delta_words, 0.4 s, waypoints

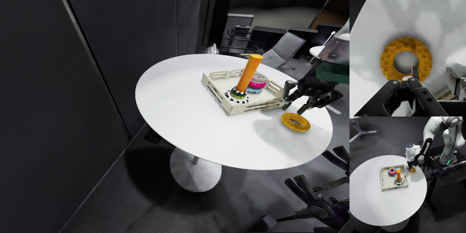R 428 291 321, -3 100 -4, -90 0 44, 44. Camera 350, 1 72 69, 100 -1 0

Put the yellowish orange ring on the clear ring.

R right 1 down 41 near 4 tipaway 2 ccw 1 tipright 1 close 1
